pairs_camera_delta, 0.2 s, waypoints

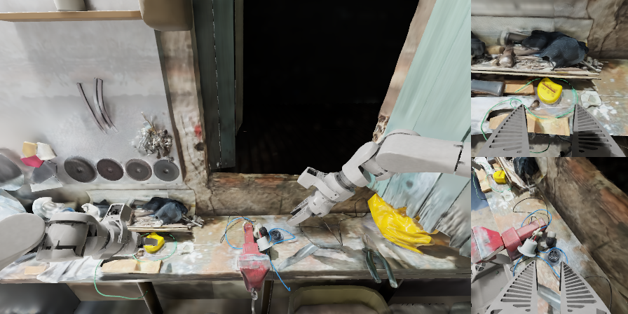R 210 222 696, -42 64 64, 50 -43 75, 44. L -331 305 668, -2 46 89, 100 -4 4, 90. Base. Camera 699, -1 -87 -48

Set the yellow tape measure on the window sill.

R: position x=+0 y=+0 z=+0 rotation rx=+0.1 ry=+0.0 rz=-0.3 grip=-1 | L: position x=-1 y=+0 z=+0 rotation rx=-0.1 ry=+0.0 rz=-0.1 grip=+1 | base forward=+19 left=+0 turn_left=-0.1
